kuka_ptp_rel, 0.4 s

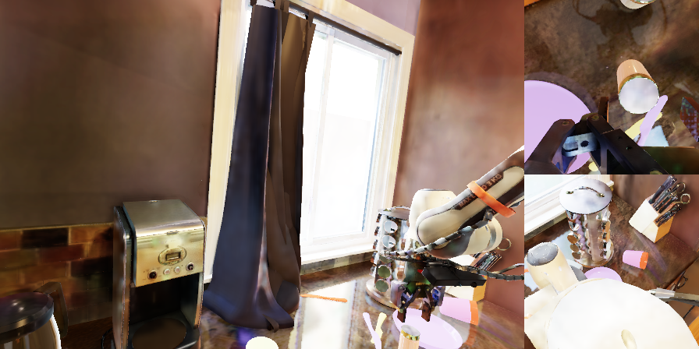R joints -7 -20 -8 -163 -5 145 13, 348 -85 129, 1 -1 -100, 40 92 0, 69. Camera 50 619 538, 84 -54 -10, -54 -84 8

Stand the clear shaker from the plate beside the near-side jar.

PTP_REL {A1 0.40, A2 7.38, A3 -0.53, A4 -0.90, A5 0.61, A6 8.30, A7 -0.52}
GRIP(68.4)
